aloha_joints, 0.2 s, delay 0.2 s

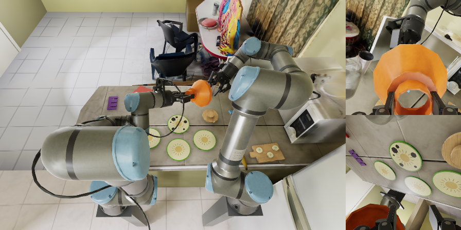R joints 74 -63 80 -59 -63 -18, 515 -186 210, -49 61 -62, -34 -79 -51, 46. L joints -90 -87 -142 9 35 5, 419 -48 290, 44 -83 -34, -69 -56 46, 48. Camera -191 47 997, 57 -2 -82, -1 -100 1
[-1.571, -1.525, -2.471, 0.152, 0.609, 0.085, 0.55, 1.290, -1.097, 1.393, -1.036, -1.092, -0.311, 0.53]

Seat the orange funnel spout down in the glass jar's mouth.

[-1.571, -1.525, -2.471, 0.152, 0.609, 0.085, 0.09, 1.253, -1.035, 1.390, -0.855, -1.030, -0.408, 0.53]
